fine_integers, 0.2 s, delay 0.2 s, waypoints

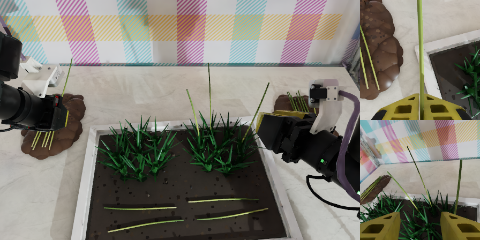R 315 -163 217, 84 50 -20, 42 -84 -35, 35. L 389 249 139, 52 -22 -83, -21 -97 12, 2. Camera -30 -1 585, 68 -1 -73, -1 -100 0
31530,-16346,21709,-20760,-1791,-15322,3477,38914,24863,13863,28320,-2497,8305,217

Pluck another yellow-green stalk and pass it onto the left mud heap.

36927,-18566,17973,-21692,-1735,-16901,3566,45673,32556,8036,30848,163,3783,0
